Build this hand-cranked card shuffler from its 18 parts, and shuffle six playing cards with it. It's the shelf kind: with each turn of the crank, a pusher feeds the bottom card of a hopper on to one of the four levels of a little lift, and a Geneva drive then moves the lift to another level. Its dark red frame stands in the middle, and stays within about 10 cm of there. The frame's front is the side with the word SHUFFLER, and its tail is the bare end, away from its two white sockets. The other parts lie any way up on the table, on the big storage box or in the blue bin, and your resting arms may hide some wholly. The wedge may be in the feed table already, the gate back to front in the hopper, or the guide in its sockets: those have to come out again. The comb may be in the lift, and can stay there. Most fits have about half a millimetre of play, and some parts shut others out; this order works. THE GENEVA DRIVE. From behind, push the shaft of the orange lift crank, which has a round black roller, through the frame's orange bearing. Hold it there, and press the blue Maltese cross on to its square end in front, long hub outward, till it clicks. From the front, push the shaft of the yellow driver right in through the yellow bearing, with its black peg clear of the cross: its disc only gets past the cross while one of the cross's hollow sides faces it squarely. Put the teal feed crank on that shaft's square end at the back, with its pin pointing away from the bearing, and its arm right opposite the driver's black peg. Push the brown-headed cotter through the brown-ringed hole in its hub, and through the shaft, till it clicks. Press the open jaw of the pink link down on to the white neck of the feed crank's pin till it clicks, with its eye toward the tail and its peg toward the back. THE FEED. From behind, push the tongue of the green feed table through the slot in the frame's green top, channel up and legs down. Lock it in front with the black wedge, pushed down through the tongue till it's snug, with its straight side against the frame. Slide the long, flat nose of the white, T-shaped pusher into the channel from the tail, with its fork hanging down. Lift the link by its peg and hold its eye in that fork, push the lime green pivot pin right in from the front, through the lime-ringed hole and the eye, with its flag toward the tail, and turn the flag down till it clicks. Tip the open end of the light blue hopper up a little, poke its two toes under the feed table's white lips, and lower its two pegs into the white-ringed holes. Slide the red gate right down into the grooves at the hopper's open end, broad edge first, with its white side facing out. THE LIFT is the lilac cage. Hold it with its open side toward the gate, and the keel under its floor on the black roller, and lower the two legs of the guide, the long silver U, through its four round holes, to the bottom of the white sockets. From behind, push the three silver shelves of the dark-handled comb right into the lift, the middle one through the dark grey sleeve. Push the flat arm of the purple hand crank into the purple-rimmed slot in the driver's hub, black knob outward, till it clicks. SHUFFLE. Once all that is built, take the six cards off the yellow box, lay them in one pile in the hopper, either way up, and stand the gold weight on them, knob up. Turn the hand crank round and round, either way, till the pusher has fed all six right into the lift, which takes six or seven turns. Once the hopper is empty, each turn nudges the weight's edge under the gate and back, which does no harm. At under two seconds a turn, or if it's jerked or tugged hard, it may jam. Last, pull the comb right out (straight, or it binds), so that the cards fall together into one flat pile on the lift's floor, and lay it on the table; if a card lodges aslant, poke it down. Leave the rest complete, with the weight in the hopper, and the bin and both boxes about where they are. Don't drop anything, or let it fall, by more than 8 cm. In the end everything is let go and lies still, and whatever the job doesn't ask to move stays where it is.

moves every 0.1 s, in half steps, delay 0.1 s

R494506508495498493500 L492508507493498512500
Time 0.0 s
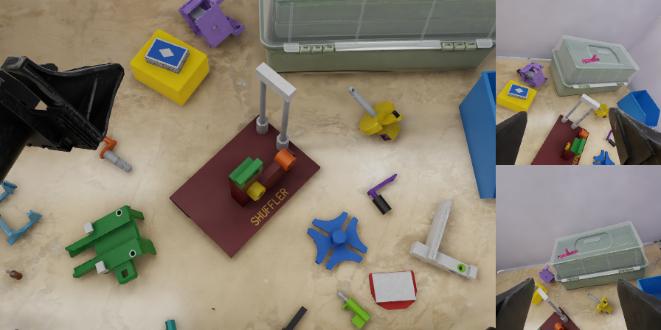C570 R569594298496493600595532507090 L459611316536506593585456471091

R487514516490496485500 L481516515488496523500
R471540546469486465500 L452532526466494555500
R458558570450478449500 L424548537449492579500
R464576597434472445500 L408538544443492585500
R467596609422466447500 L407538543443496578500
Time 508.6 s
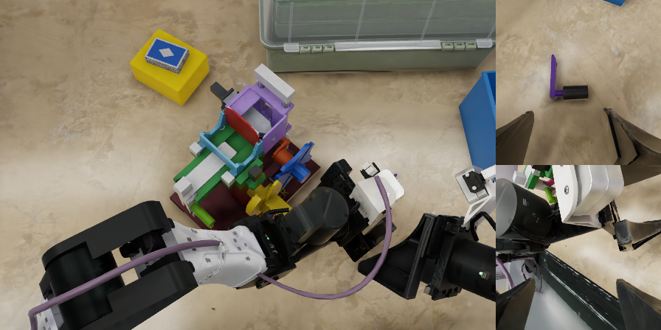C570 R543674279427549548563575519089 L550705309578539549553500416076

R498492504506498501500 L514490508505498491500
R500492504 L512492507505498491500
R500494504 L512494507504498493500
R500496504 L511494506504498493500
R500496504 L508498502
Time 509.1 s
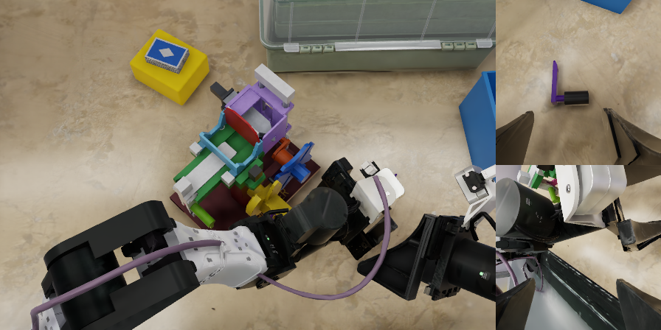C570 R543674279426548548562576520089 L551704310578536550554500416076

R501498503 L508494502
L506492501
L505494498
L505496498
L504496497
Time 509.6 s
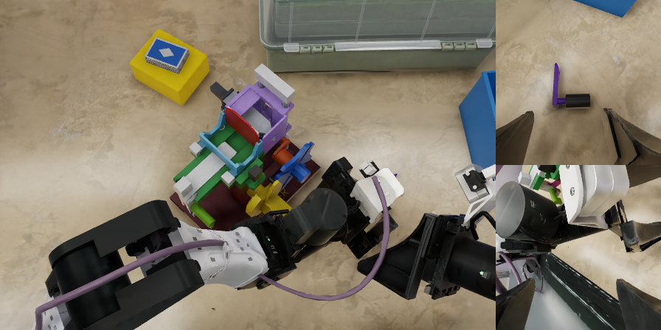C570 R543673280426547548562576521089 L551704310578535551555500416076

hold
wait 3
L503504504
L508508506
L513514509502498501500
L514524512
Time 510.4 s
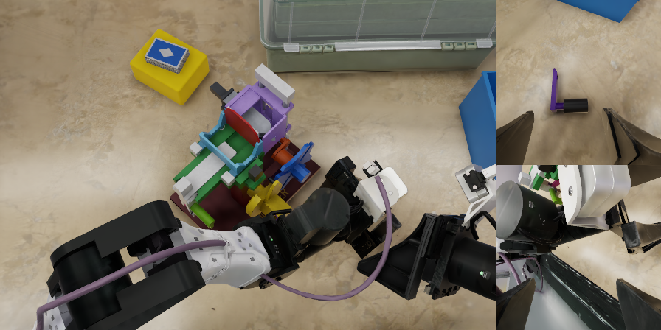C570 R543673280426547548562576521089 L553703311579533551555500416076

L510526510
L508518506
L508510506
L509506509
L510508510
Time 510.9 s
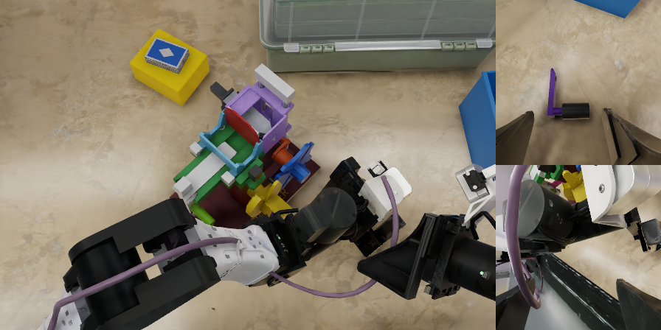C570 R543673280426547548562576521089 L555707312578534552555501417076

L509512509
L509512509
L505508507
L502504505
L500500504
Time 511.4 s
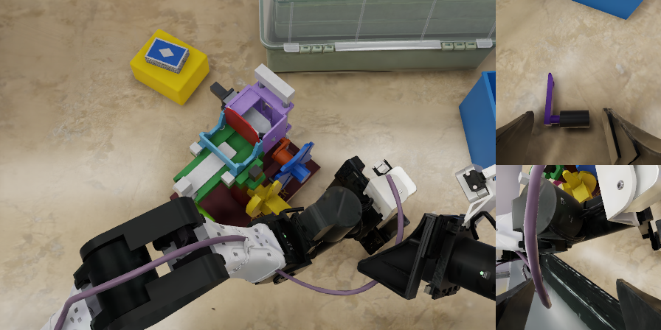C570 R543673280426547548562575521089 L557709313578534552555501417076

L500500504
L498500504
L498500504
L498500504
L498502504
L498502504
L498502504
L498502504
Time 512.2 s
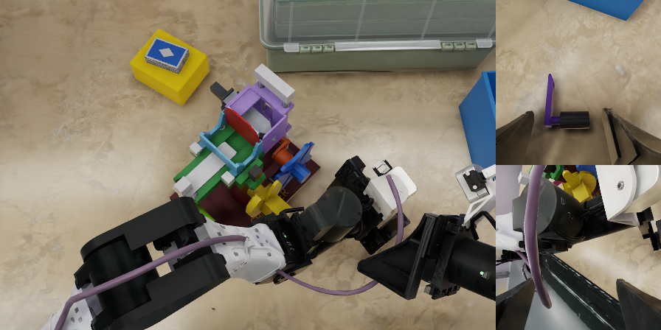C570 R543673280426547548562575521089 L557709313578534552555501417076

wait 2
L500500500499500502460
L500500500499500502460
L500500500499500502460
L498500499499500502460
L498502499499500502460
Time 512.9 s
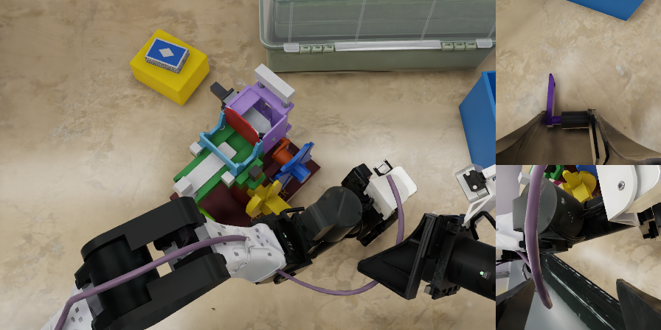C570 R543673280426547548562575521089 L557709313578534552555501417045

L498502499499500502460
L498482499
L498460499
L499460497
L498462499
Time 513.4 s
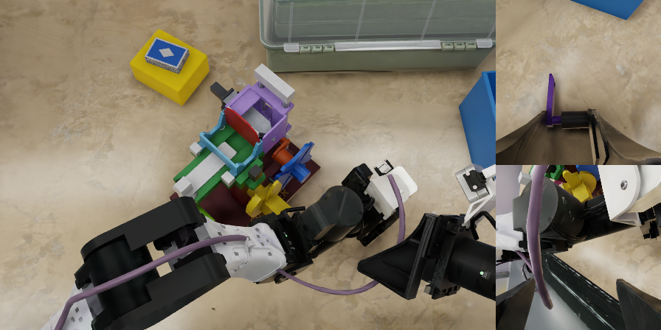C570 R543673280426547548562575521089 L557709313578535552555501416045

L498462499
L500462500
L500462500
L500462500
L502464501503500495490
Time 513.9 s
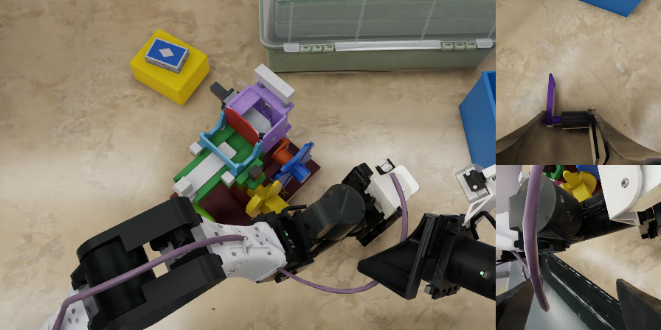C570 R543673280426547548562575521089 L557708313577537552555502416045

L502472501503500495490
L500488500
hold
L498508499
L498508499
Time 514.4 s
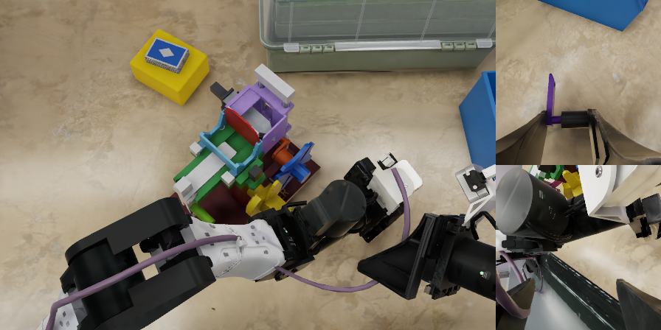C570 R543673280426547548562575521089 L557703313578534552555501416045

L498508499
L498508499
L498508499
L497508501
L497508501
L498506499
L500506500
L500504500
L500504500
L500506500
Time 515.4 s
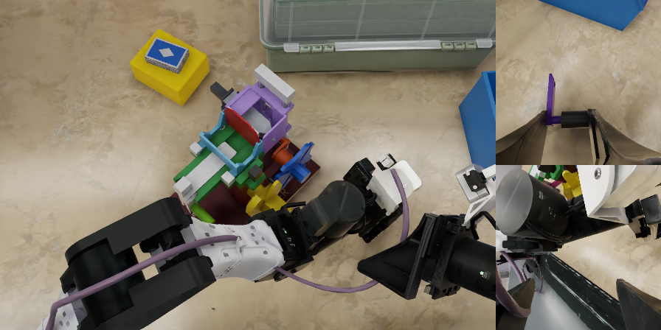C570 R543673280426547548562575521089 L557703313578534552555501416045

L500506500
L500506500
L501506498
L489504494496498503490
L480502491495496504490
L458500477489490508490
L444488468486488509490
L438466455486486509490
L442448447486486504490
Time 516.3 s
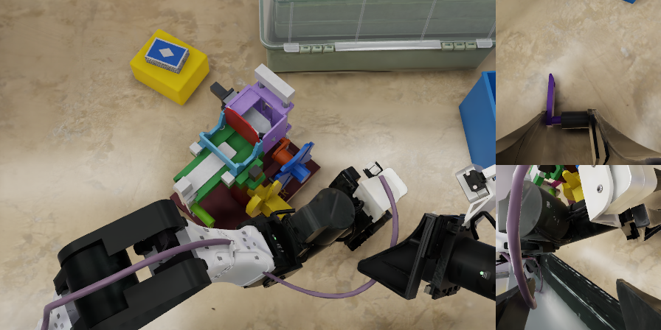C570 R543673280426547548562575521089 L550708310574541553558502418045

L443450438486488504490
L438464433486488506490
L429476433485486510490
L424482435484486512490
L442486451488488510490
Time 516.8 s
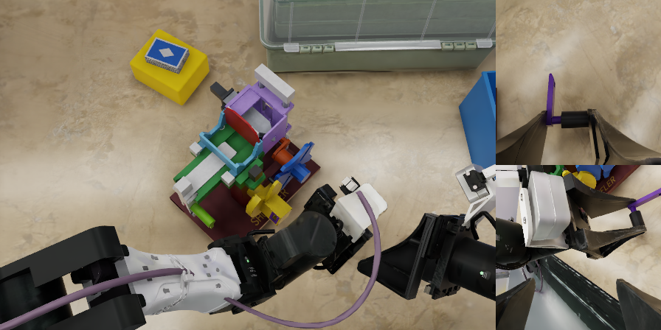C570 R543673280426547548562575521089 L538700299570546555562499422045

L440484455489488508490
L434486454490488510490
L440494459490490510490
L435488456493492510490
L430486458493490510490
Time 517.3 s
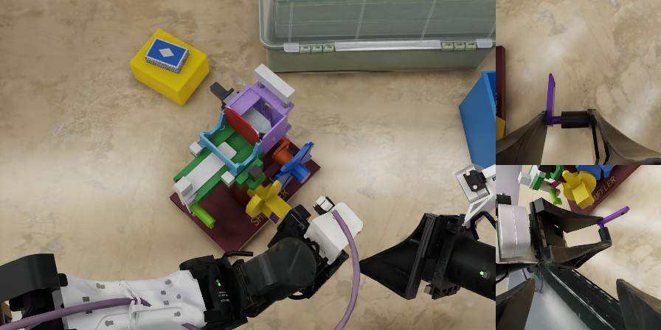C570 R543673280426547548562575521089 L528697291566551556565499424045

L434496462492492511490
L428490461491492513490
L423490466491492513490
L426500469492492516490
L425494476492492514490
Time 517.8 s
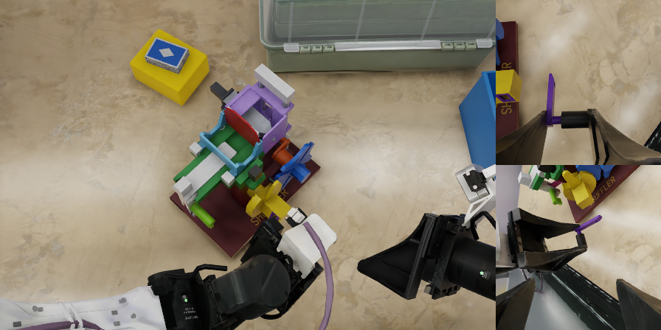C570 R543673280426547548562575521089 L517693285562554556567499426045

L428490482492492514490
L435498486492492514490
L442484503493492510490
L448476520494492508490
L460486524494494508490
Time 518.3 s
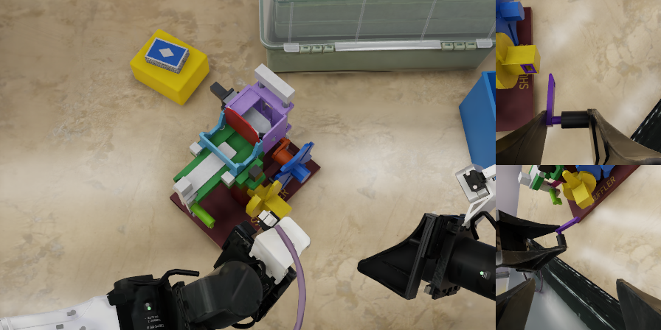C570 R543673280426547548562575521089 L509688283560557556569499428045

L477494522494496506490
L495500513495500504490
L502502508
L504504509
L508502511
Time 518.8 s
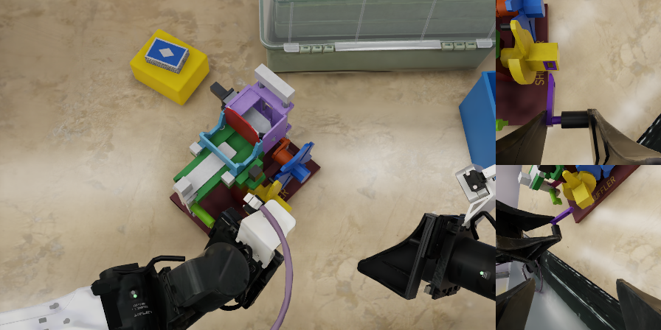C570 R543673280426547548562575521089 L505688287558558557571499430045

L510498510
L510494510
L511488508
L511486508
L511486508
